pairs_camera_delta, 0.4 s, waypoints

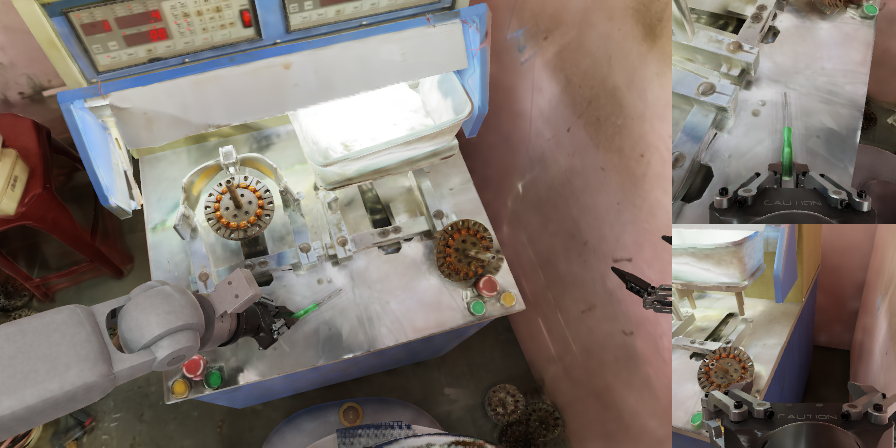R 446 42 696, -42 -43 80, 87 -44 22, 101. L -74 162 814, 45 15 88, 52 76 -40, 13. Camera 845, 0 -39 -92

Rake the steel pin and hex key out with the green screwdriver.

L: position x=+81 y=-21 z=+16 rotation rx=-0.6 ry=-8.4 rz=-19.4 grip=-13
